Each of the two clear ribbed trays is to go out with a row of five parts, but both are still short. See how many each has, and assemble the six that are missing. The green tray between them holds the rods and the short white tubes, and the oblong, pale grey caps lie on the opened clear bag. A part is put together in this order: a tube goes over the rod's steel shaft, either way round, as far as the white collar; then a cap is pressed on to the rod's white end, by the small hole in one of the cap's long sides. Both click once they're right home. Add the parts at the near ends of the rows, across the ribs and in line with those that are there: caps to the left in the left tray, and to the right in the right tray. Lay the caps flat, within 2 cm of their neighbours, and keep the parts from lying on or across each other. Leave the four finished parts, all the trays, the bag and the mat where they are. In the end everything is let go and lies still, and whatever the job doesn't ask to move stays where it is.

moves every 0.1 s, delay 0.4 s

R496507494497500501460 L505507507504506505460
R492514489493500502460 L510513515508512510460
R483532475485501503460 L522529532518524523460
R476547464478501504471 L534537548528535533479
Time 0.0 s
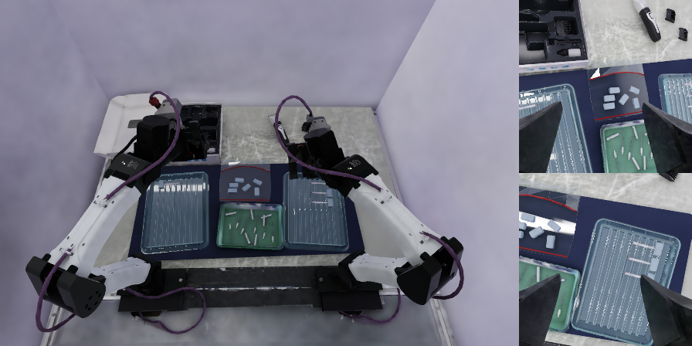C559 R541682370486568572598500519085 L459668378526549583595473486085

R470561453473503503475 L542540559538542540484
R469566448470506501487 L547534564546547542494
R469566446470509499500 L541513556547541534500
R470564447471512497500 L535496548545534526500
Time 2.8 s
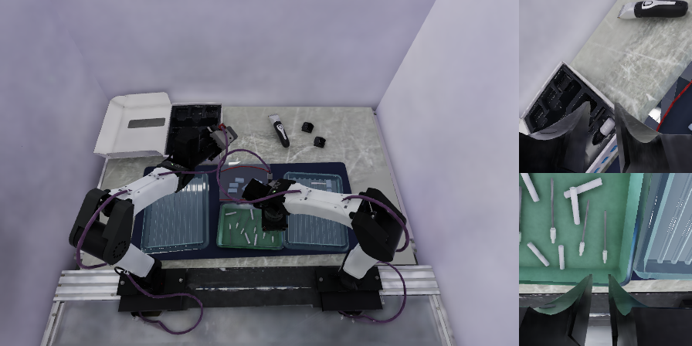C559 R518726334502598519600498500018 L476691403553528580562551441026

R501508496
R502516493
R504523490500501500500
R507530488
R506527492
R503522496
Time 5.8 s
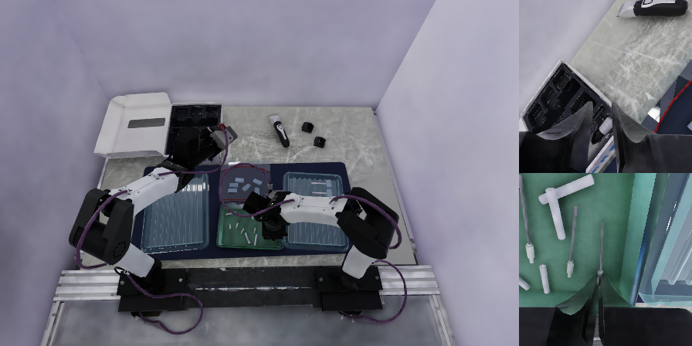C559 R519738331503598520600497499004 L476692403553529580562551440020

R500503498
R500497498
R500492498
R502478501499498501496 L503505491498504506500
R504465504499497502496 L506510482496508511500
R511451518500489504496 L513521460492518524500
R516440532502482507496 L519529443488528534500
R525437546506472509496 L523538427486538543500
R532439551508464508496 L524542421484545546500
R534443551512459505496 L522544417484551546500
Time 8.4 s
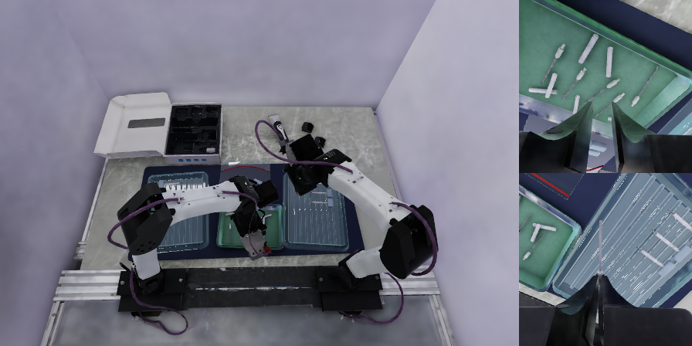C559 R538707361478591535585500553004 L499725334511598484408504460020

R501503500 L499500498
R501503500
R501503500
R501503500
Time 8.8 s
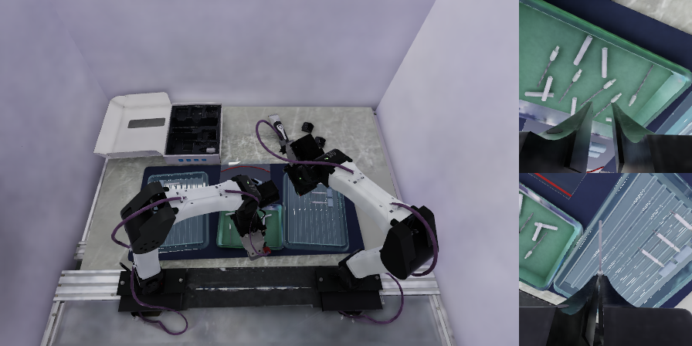C559 R538707360478591534585500553004 L498726334507598481407499462020

R501502500
R500503499
R500502499
R500502499
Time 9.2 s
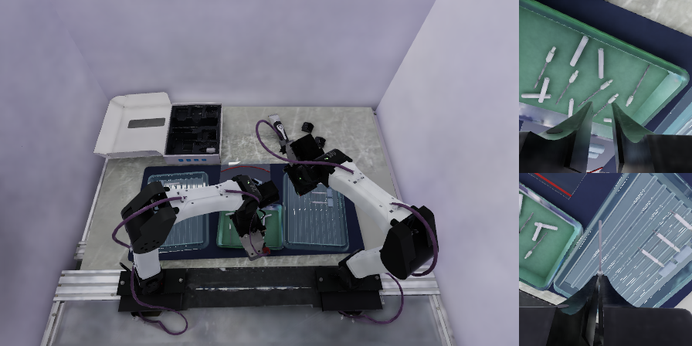C559 R538707361478591534585500553004 L497726333506598481407499462020

R500502499
R500502499
R500502499
R500502499
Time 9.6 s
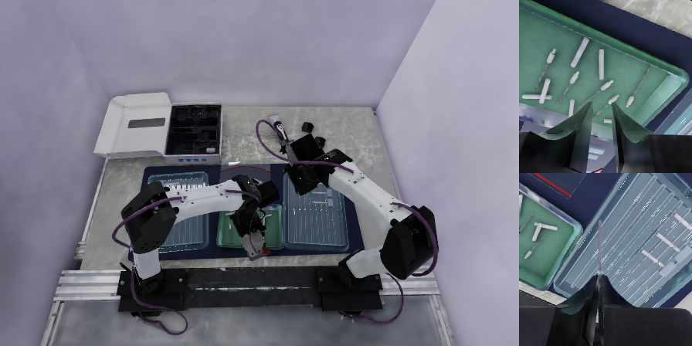C559 R538707361478591534585500553004 L498726333507598480407499462020

R500502499
R500502499
R500502499
R500502499
R500502499 L501505495
L503510489
L503515486500501500500
L500521484
L498523486
L498523490
L498523493
L497524494
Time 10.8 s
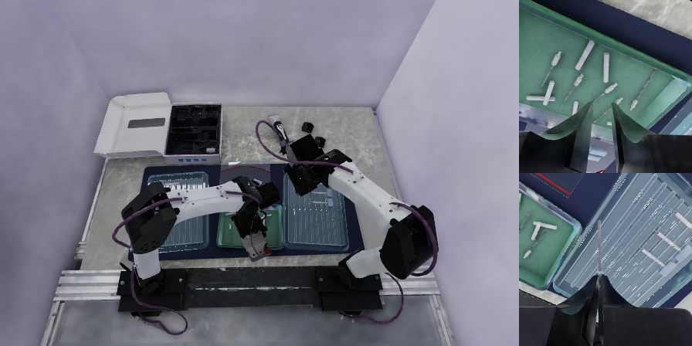C559 R538707360478592534585500553004 L499728332508598481407501462020

L496523493
L496520493
L496516493
L496512493
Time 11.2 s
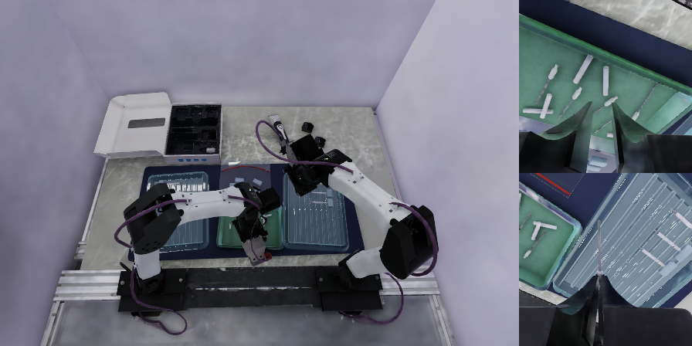C559 R538707360478592534585500553004 L500732331509598481407501462020

L495510492
L494510492
L493510492499501503500
L493510491499501503500
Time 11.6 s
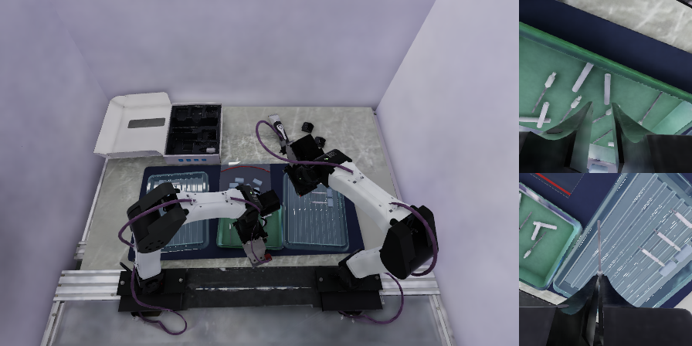C559 R538707360478592534585500553004 L500735331509598482407502462020

L494508492
L497505496
hold
hold
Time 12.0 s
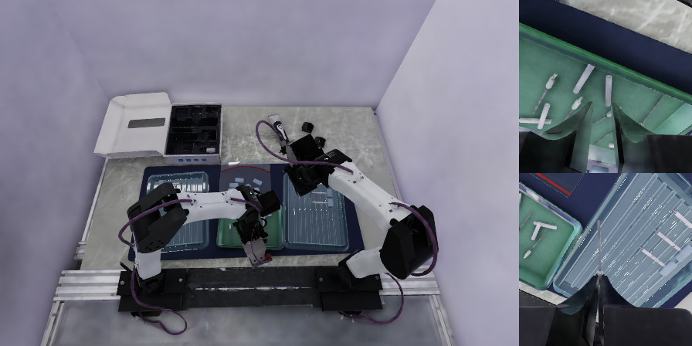C559 R538707360478592534585500553004 L499736330508598481407501463020

hold
hold
hold
L499501501
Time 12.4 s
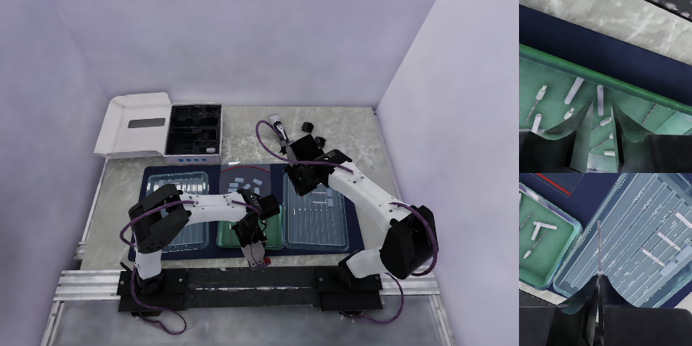C559 R538707360478592534585500553004 L499737329507598481407500463020

L499503501
L499503501
L499502501
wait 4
L500501501500500500480
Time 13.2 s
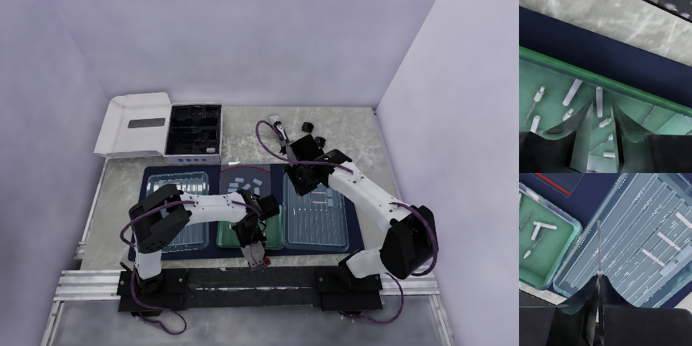C559 R538707360478592534585500553004 L499738329507598480407499463020

L500501501500500500480
L500501501500500500489
hold
hold
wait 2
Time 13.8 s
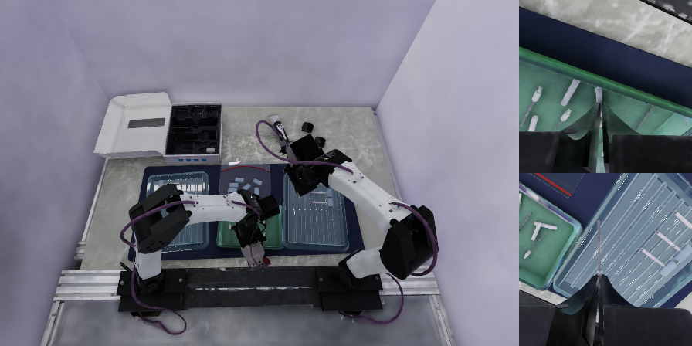C559 R538707360478592534585500553004 L498738329507598480407499463004

hold
L500496500
L500490500
R494499497496497497496 L501478502501500498496
R488499493493495495496 L503466506502499495497
R479497491489492492496 L507457517505496486496
R471491490487489491496 L512449529508493476496
R476489494490492492496 L516449543513490464496
R486490495492495494496 L518456548516489458496
R498493494494498495496 L522463551520490455497
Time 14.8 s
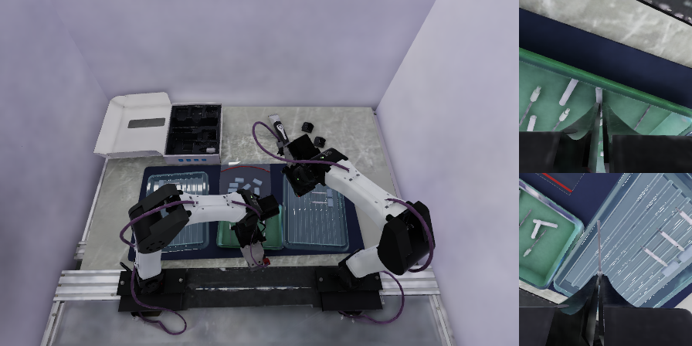C559 R535709359481594528583500556004 L498736329507598481407499462004

R503491494496499497496 L531461555524491452497
R502491496 L537456560529492450497
R502491497 L539448564532493449497
R501491499 L540441568535493449496
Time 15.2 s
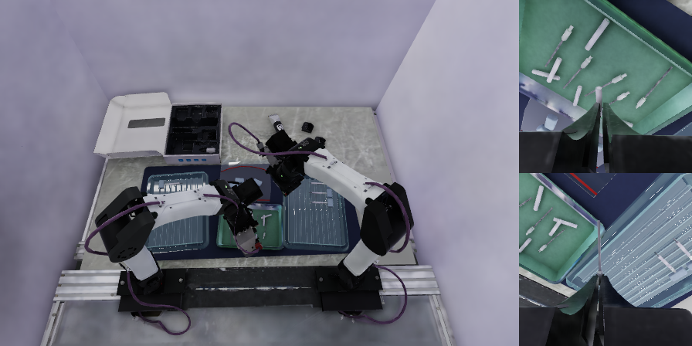C559 R528709359485597518578500563004 L496727341537593495418530452004

R501491499 L539434570538493448496
R501492500 L538432567539494449497
R501496499 L534432563540495450497
R501499498 L531432550536496455496
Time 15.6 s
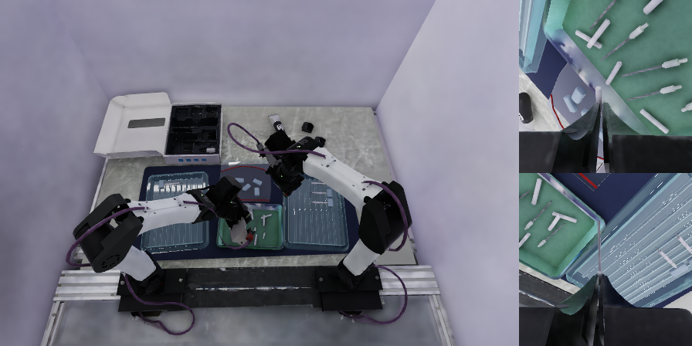C559 R528708358486598517578500563004 L500725355567572519440567456004

L529430538534496459497
L525433521528497467497
L519437508521498475496
L512441504516498482496
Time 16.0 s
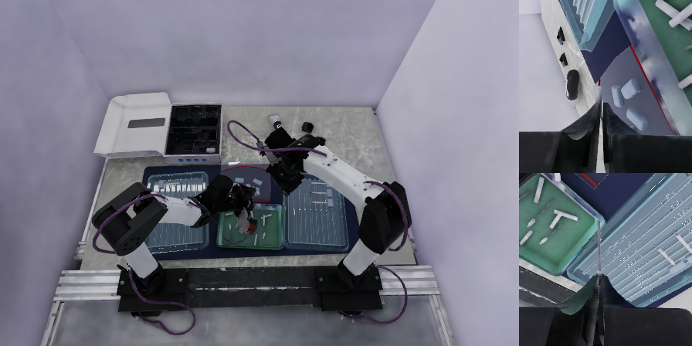C559 R528706358486598517578500563004 L507722370583542538467590473004

L508453503511498486497
L503463505508498489496
L502467505506498491497
L502470504505498492496
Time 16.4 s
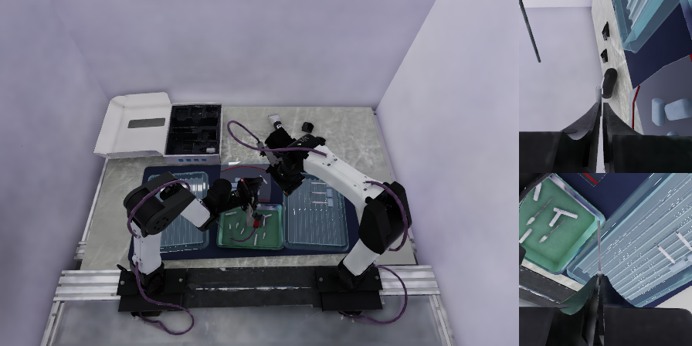C559 R529706358486598516578500563004 L513715374588518543485598489004

L502472504505498492497
L502473504505498493496
L502475503505499494497
L502482502503500496497
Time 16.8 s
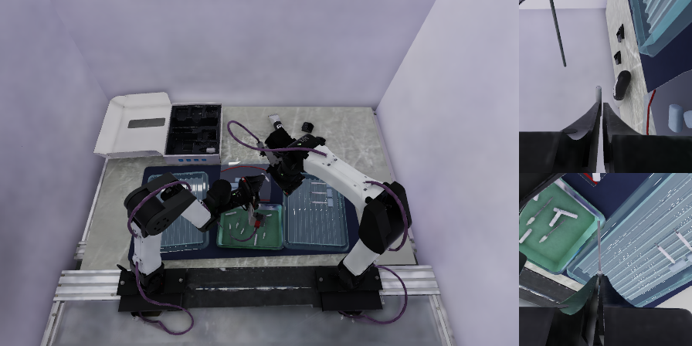C559 R529706358486598516578500563004 L513713375589515544488599491004

L502489502502500497497
L502497501
L502500501
L502502501
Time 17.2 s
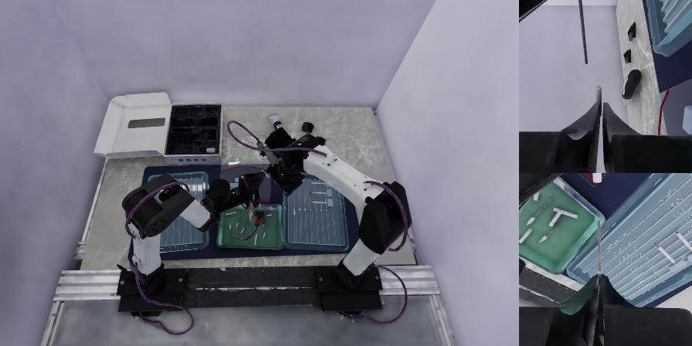C559 R529706358486598516578500563004 L513707375589508546494600495004

L501503501
L501504501
L500505500
L500505500
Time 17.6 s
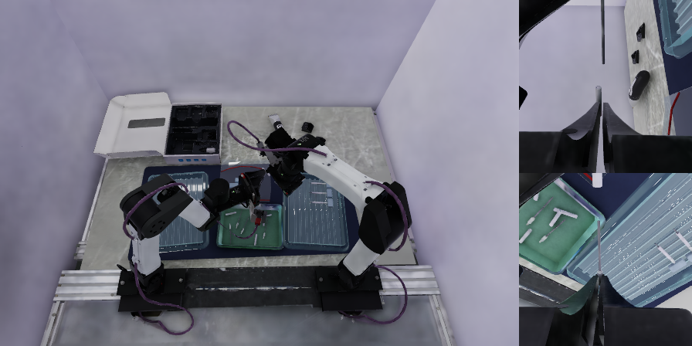C559 R529706358486598516578500563004 L514705375589506546495600496004

L500505500
L500505500
L500505500
L500504500
L500503500
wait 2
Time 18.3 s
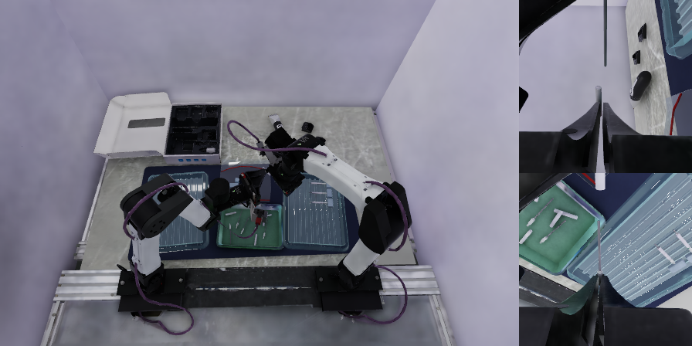C559 R528706358486598517578500563004 L514705376589506546495600496004

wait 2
L502500497
L503501494500502500497
L505501491
L504501492
L504501491500502500497
L503501492
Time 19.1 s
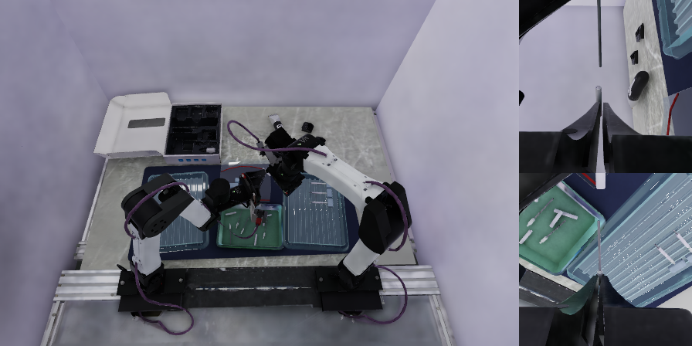C559 R528706358486598517578500563004 L515706375589506545495600496004

L503501493500502500496
L501501494
L500501496
L498501497
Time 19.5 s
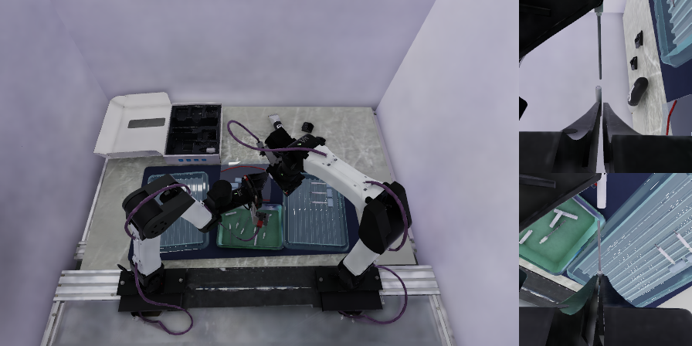C559 R528706358486598517578500563004 L516706373590507543495600496004

L498501498
L498501498
L498501498
L498501498
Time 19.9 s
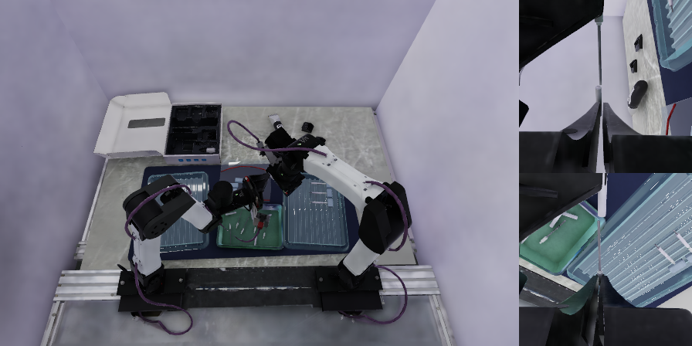C559 R528706358486598517578500563004 L517705372590506542495600496004

L498502498
L498503498
L498503498
L499502499
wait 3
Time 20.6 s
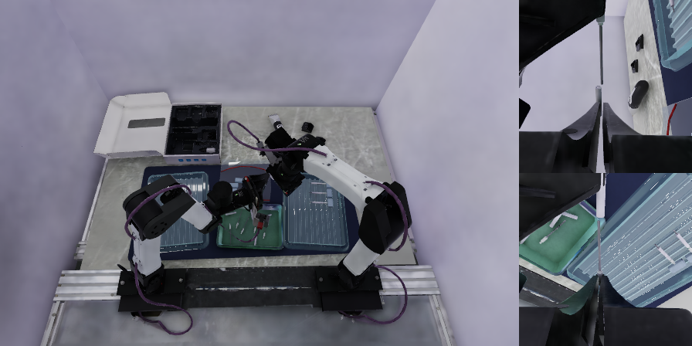C559 R528706358486598517578500563004 L517706372590506542495600496004

L500502500497500499497
L500503500493500497496
L502502497493501497497
L505502494495502498497
L507501492497502499496
L508501490498503499497
L503501496499501500497
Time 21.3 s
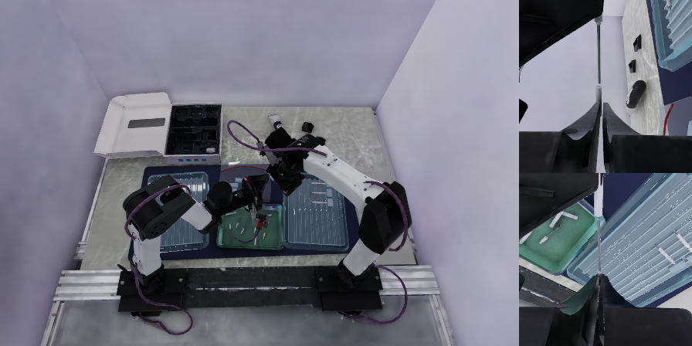C559 R528706358486598517578500563004 L517706372590506542496600493004

L497501503499499500497
L496501505
L496500505
L497500503
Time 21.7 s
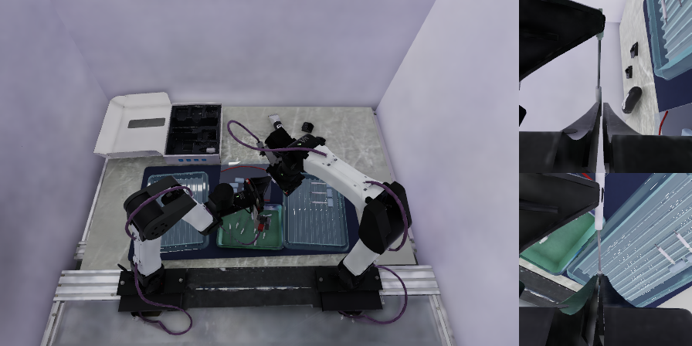C559 R528706358486598517578500563004 L519706369592506540497600491004

L497500503
L497500503
L498500503
L498501503
L498500503
L498500502
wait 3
L501500498
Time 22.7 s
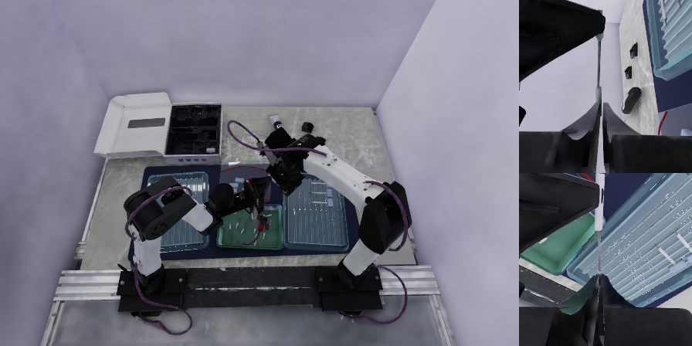C559 R528706358486598517578500563004 L518706370591506540497600491004

R500500500500502500496 L503500497502500501496
L503500496
R499500500 L504499495503500502496
L506499493502500502497
L509499488502501502496
L513499483
L516499479
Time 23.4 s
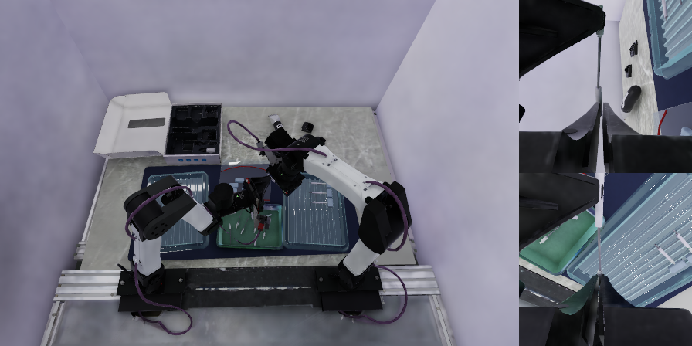C559 R528706358486598517578500563004 L518706370591506541497600491004

L517498478
L516498478
L515497480
L514497481
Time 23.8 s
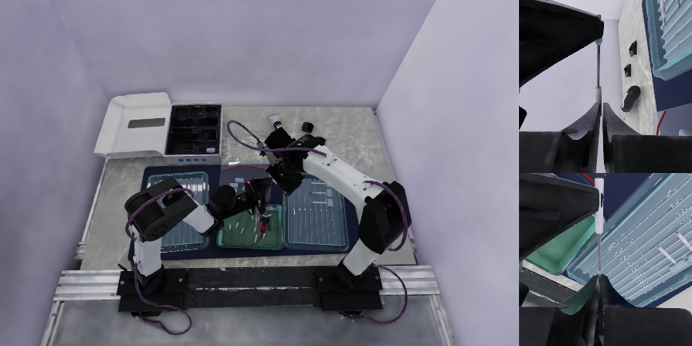C559 R529707358487598516579500562004 L520707367590507542496600491004

R498499501 L513497482
R499499502 L511497485
R499499502 L509497489
R499499502 L507498492
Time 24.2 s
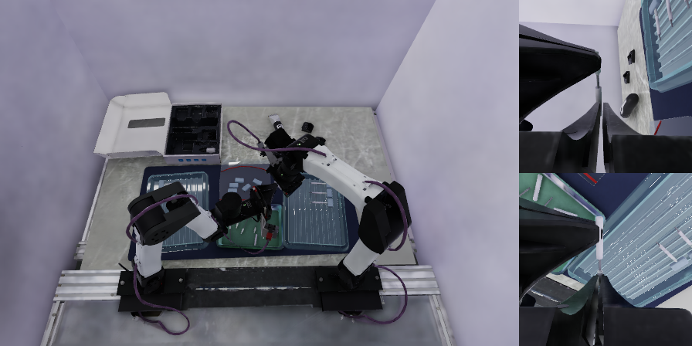C559 R529707357487598516579500561004 L524707362590507542496600492004

R499499502 L504498496502502501497
R499499502 L500497501503501501496
R499499502 L500497500503501501496
R499499502 L501497499503501501496
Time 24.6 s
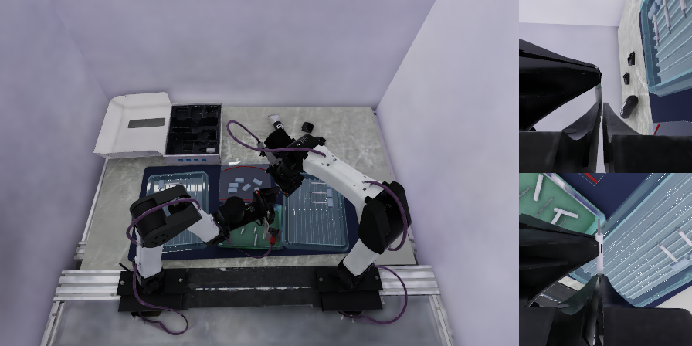C559 R528707357487598516579500561004 L525707360590507544496600492004

L502498498502502501496
L503498497502502501496
L503498497502502501497
L503498496502502501497
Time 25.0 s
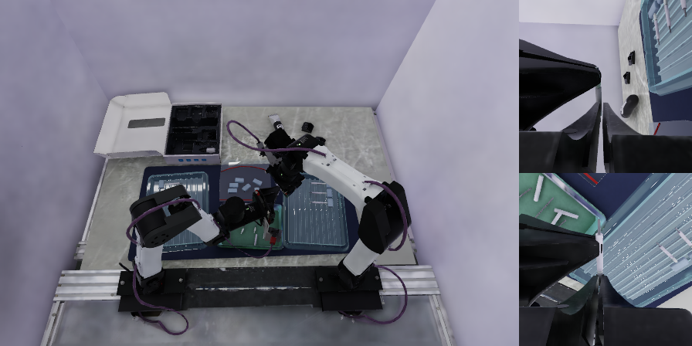C559 R528707358487598516579500561004 L525707361590507544495600492004

L503498497
L503498497
L502498498
L502498498
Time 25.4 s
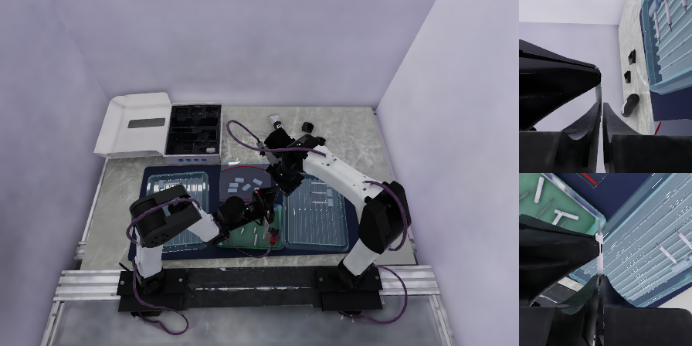C559 R528707358487598517579500561004 L525707361589508544495600493004

L502498499
L502498499
L502498499
L502498499
